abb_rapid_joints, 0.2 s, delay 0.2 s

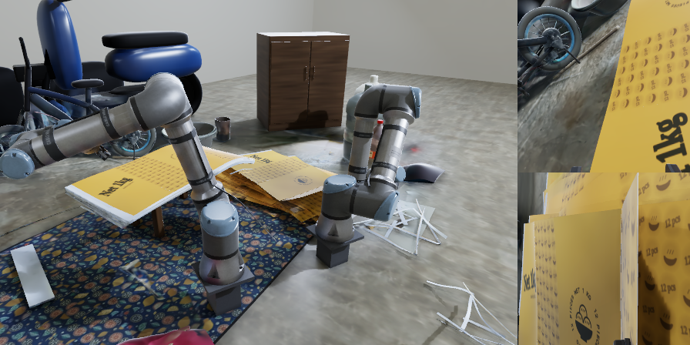R joints -148 -133 -145 52 141 48, 289 -555 153, 89 6 -46, -46 -6 -89, 3. L joints -15 -107 -91 99 -29 -34, 454 512 460, 83 -30 -47, -56 -54 -63, 50. Camera -921 611 922, 80 -44 -41, -49 -87 0
T_ROB_R: MoveAbsJ [-147.7,-133.1,-145.5,51.7,141.2,47.9], vmax, fine, tool0;
T_ROB_R: g_MoveTo 2.7;
T_ROB_L: MoveAbsJ [-14.7,-107.5,-90.6,98.6,-28.6,-33.9], vmax, fine, tool0;
T_ROB_L: g_MoveTo 49.8;

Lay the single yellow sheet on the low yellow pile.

T_ROB_R: MoveAbsJ [-152.3,-141.4,-145.5,54.4,144.2,41.3], vmax, fine, tool0;
T_ROB_R: g_MoveTo 34.0;
T_ROB_L: g_MoveTo 49.9;
